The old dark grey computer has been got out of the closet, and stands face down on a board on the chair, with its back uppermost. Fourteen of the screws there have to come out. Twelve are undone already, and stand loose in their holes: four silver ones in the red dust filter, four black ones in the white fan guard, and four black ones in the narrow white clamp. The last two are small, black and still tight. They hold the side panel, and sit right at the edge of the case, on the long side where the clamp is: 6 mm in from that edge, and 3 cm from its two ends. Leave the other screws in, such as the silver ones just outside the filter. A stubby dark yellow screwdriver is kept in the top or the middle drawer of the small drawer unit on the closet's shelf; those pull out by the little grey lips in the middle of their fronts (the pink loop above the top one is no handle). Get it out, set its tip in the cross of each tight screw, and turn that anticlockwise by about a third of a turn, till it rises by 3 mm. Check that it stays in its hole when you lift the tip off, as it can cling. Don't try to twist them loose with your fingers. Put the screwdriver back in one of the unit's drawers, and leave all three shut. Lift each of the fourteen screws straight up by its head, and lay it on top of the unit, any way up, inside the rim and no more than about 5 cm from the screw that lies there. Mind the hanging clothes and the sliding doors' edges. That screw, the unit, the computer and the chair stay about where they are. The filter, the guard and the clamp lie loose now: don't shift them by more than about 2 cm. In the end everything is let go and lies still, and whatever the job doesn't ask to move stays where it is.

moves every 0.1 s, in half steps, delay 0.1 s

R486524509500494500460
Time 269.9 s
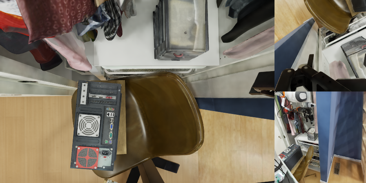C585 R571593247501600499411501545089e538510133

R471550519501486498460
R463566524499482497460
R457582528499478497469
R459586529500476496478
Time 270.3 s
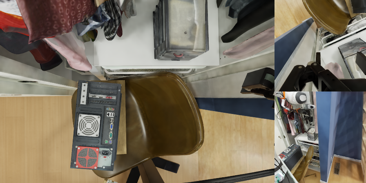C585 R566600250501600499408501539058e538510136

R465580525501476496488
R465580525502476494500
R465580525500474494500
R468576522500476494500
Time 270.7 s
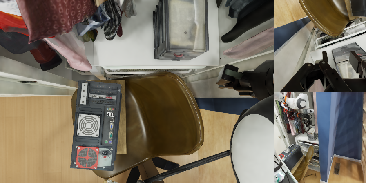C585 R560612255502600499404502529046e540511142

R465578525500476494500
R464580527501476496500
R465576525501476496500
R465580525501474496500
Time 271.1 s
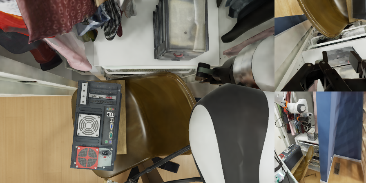C585 R553623259503600499402503519046e541512149

R465578525500474494500
R467574524500476496500
R476554517501482496500
R481544516501484496500
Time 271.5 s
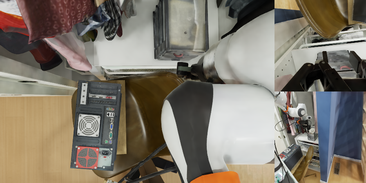C585 R547634262505600498400505509046e542513156

R488536515501486496500
R488532515501486496500
R488528515501488498500
R489524513503490499500
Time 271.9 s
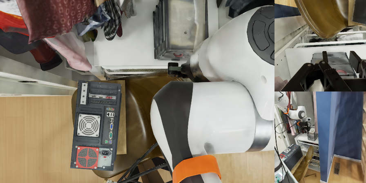C585 R545639263506600499400506504046e542515160

R491520514503490499500
R492518514501490496500
R493516512501490496500
R492516514501492498500
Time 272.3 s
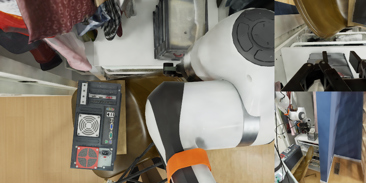C585 R543642264506600499400506500046e542516162

R493514512503494499500
R498508512503494499500
R500504511
R502500507
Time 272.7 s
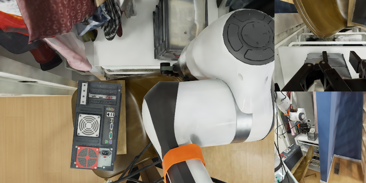C585 R542644265506600499400506499046e542516164

R502500507
R502500507
R500500504
hold
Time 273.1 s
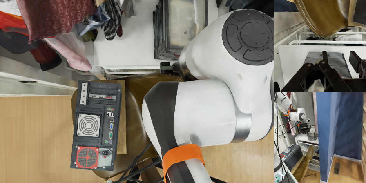C585 R543644266507600500400507498046e543516164

hold
hold
hold
Re489500502
Re477500504
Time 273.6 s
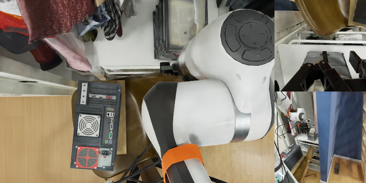C585 R543644266507600500400507497046e542516164

Re466502504
R494498500e459502501
R494498500e454502502
Re445504503
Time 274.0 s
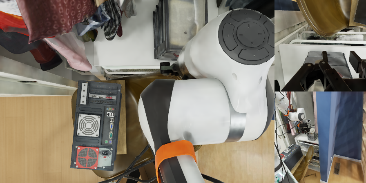C585 R542644266507600500400507497046e537516164

Re433506502
Re416510502
Re403516501
R504496501e395522500
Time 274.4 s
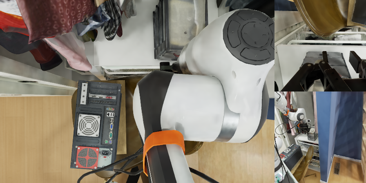C585 R542644266505600500400505497046e527518164

R504496500e393528500
R504494500e393532500
R504490501e396538498
R500488504e399542500
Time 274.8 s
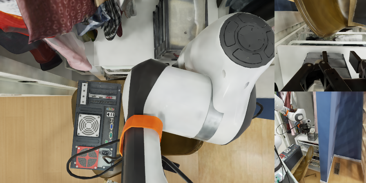C585 R543645265507600500400507497046e513521164

R500488506e401548501
R498492506e405552502
R499496504e409558503
Re412562505
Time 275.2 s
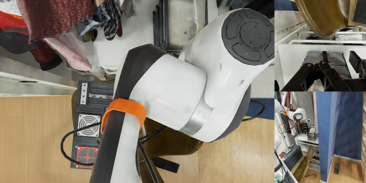C585 R542643266507600500400507497046e500528164

Re417566504
Re421568504
Re427572506
Re443560504
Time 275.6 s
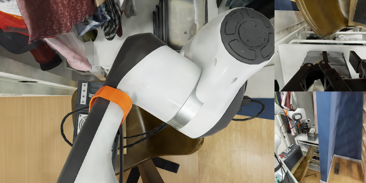C585 R543644266507600500400507497046e488537165

hold
hold
R496500499
R494498498
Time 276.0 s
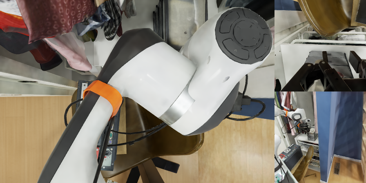C585 R543644266510600500401510497046e482544165

R494498498500502506500
R494498498
R494500500
R494502500
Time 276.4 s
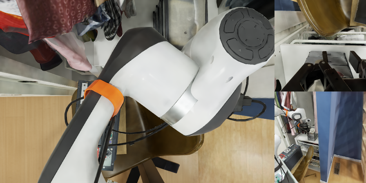C585 R543643266508600500400508497046e482544165

R496502500
R496502500
R496502500
hold
hold
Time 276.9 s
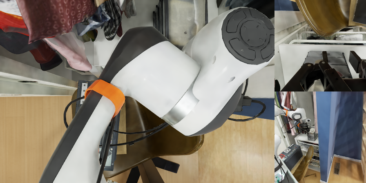C585 R543643266507600500400507497046e483543165

hold
R503504499
R504504500
R504504500
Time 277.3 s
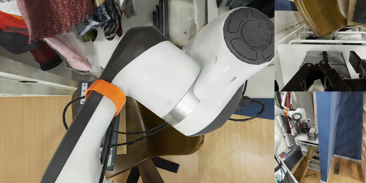C585 R542643266506600500400506497046e483543165

R504502500
hold
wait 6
R507496505515498499500
R512492509532498501500
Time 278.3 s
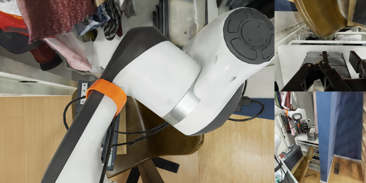C585 R543643266507600501400507498046e483542164

R510490506545498505500
R508490497550496509500
R508486490552496509500
R510486491554494510500
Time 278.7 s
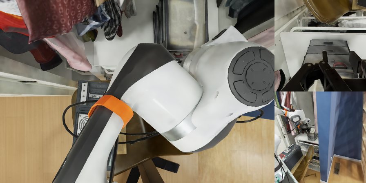C585 R545643270506597524400507499046e483540160

R512484492554494510500
R514482492554494510500
R515480495555494508500
R516480498555494508500
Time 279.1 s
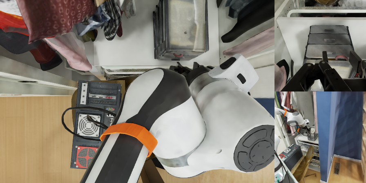C585 R547641271502587549400503499046e485535154

R517480500554494506500
R518478503552496503500
R516478502539496498500
R509478504525494497500
